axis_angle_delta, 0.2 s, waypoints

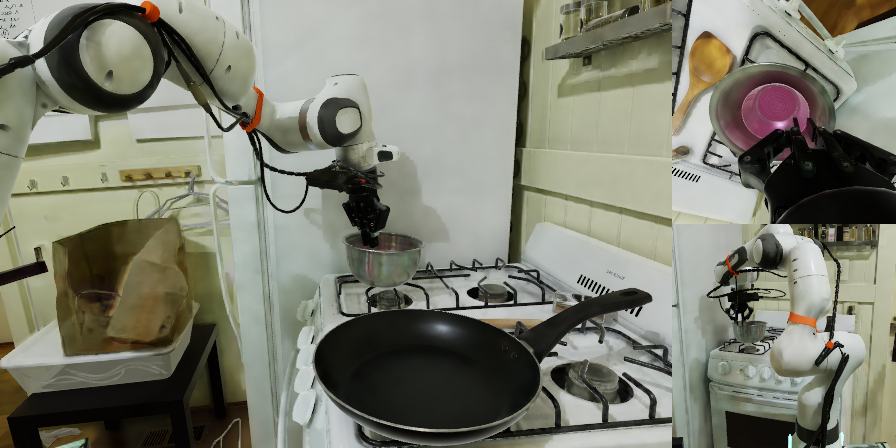R 670 261 107, 16 3 -99, -19 98 0, 18. Camera 245 -503 336, 40 89 -21, 91 -42 -4

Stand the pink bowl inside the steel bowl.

position: 0.0 -0.7 4.6; rotation: 0.62 0.04 0.78 0.7; gripper: 4.4
